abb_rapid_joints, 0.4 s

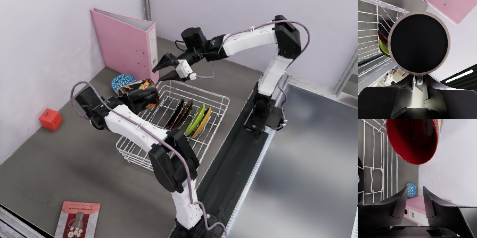R joints 18 79 53 3 -39 -79, 380 -103 233, 47 82 -32, 54 2 84, 44. L joints -13 101 93 -49 58 -65, 342 71 280, 9 -89 -45, 51 -35 79, 19. Camera -107 614 1031, 31 -55 -78, -87 -49 0
T_ROB_R: MoveAbsJ [17.7,79.2,52.9,2.7,-39.5,-79.5], vmax, fine, tool0;
T_ROB_R: g_MoveTo 44.1;
T_ROB_L: MoveAbsJ [-12.8,101.1,92.5,-48.8,57.8,-64.5], vmax, fine, tool0;
T_ROB_L: g_MoveTo 18.5;

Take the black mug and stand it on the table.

T_ROB_R: MoveAbsJ [20.1,75.4,43.4,27.9,-45.4,-81.9], vmax, fine, tool0;
T_ROB_L: g_MoveTo 0.0;
